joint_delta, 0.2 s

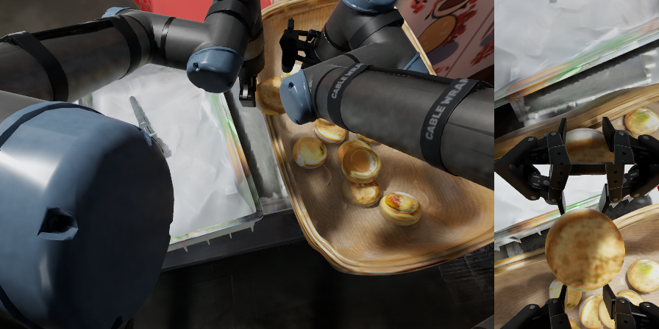R joints -66 -109 -111 -39 99 -59, 575 -137 243, 12 22 -97, 99 -11 10, 48. L joints -106 -117 -96 -51 86 -100, 585 -26 242, 9 -9 -99, 99 -11 10, 49. Camera 72 -11 894, 45 0 -89, -2 -100 -1

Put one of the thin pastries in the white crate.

R525506491503496525501 L516522468505495519499
